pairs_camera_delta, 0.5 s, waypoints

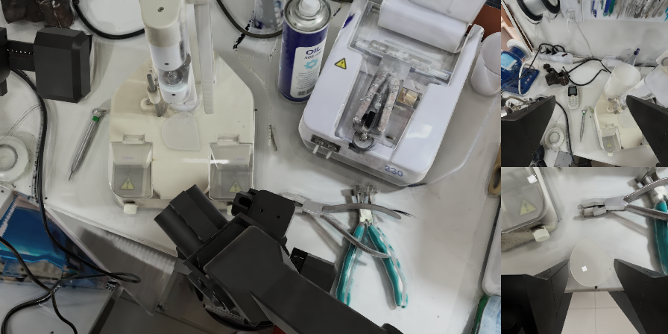R 18 112 809, 17 0 99, 92 36 -15, 52. L -227 -133 621, 14 -47 87, 99 15 -8, 86. Camera 823, 0 -37 -93

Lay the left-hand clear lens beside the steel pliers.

R: position x=+4 y=+2 z=+6 rotation rx=+0.6 ry=-0.3 rz=+0.0 grip=-5
